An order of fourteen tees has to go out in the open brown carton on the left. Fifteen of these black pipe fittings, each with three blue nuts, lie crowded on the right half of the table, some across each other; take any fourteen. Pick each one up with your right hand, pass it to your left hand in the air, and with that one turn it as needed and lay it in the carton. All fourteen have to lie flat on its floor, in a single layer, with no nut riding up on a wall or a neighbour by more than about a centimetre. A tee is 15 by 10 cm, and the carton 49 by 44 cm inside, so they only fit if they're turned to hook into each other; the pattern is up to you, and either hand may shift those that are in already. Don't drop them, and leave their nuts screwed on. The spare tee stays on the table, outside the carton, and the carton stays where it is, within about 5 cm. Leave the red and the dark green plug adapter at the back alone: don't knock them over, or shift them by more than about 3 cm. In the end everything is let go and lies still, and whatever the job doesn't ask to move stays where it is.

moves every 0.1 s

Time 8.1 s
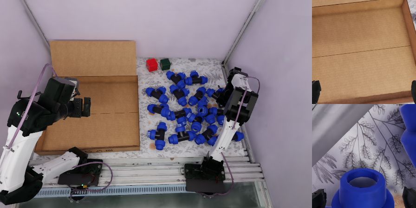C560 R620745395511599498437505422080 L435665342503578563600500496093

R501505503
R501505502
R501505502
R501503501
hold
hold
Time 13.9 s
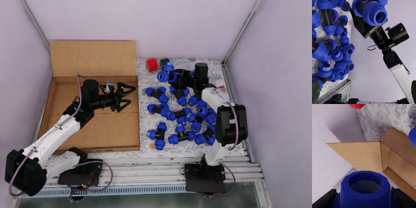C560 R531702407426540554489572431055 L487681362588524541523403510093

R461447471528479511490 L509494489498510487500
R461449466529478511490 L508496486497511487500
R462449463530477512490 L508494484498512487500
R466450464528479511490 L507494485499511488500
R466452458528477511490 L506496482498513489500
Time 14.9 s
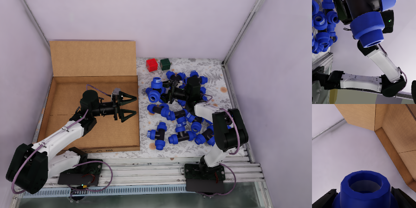C560 R512700384406516532498587451055 L491685351598506518503402520093

R482460460525482509490 L503496482499511493500
R484460465524484509490 L504496483500510495500
R487462468523486508490 L504496484501509496500
R488467466521487508490 L504498484500509496500
R488470466519487507490 L504500485500508497500
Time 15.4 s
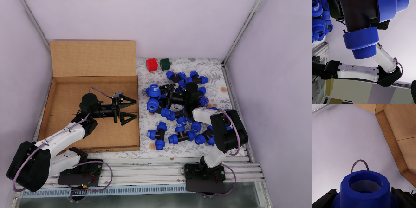C560 R509699376403509522499592460055 L491686347599501511499402522093

R489469470519488507490 L505500486499508498500
R491469474518489507490 L504499488500507498500
R492469475517490507490 L504499489500506498500
R492471476516490506490 L503501490500506498500
R492472476516490506490 L503501490500505498500
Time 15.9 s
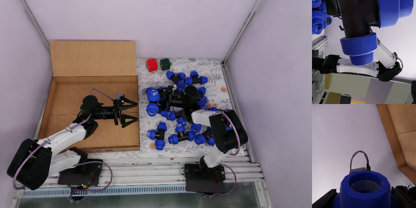C560 R507699372402506518499593464055 L492686344600500506498403523093

R492472477515491506490 L503500491500505499500
R494473479515492506490 L502499492500504499500
R495473482514493505490 L502499493501504499500
R496473484513493505490 L501499494501503499500
R496472485513493505490 L501499495501503500500
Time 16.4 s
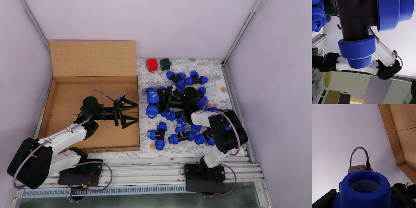C560 R506698370401505516499594467055 L493687343600499505498403523093

R496473485512493505490 L501499495500503500500
R496473485512493505490 L501499495500503500500
R496474487512494505490 L501499496
R497481491509496504490 L501499497
R499490496505498502490
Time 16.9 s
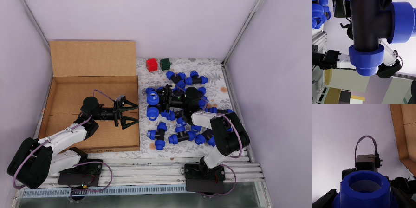C560 R505692366400499509497597477055 L493687342600499502498403523093

R500497501
R500500503
R500501503
R500501504
R500501503
R500501503
R500501503
R500501503
R500501503
R500501503
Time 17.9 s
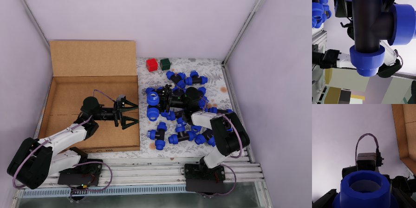C560 R505691365400499508497597477055 L493687342600499502498403523093

R500500503
R500500502
R500500502
hold
hold
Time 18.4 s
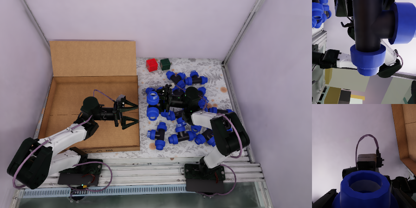C560 R505691366400499509497597477055 L493687342600499502498403523093

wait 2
L507498501500501499500
L514496500499502498500
L524495501499501498500
L529493502
L520491504502498497500
L518492506502497497500
